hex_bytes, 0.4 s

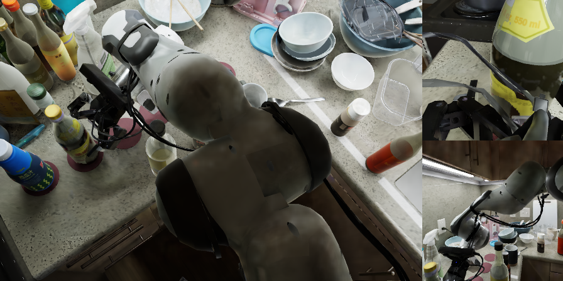R -264 761 292, -65 36 -67, -72 0 69, 88. Camera 853, 7 92 38, 100 -7 0

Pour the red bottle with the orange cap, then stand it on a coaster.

8BF7964B56B87F087F009
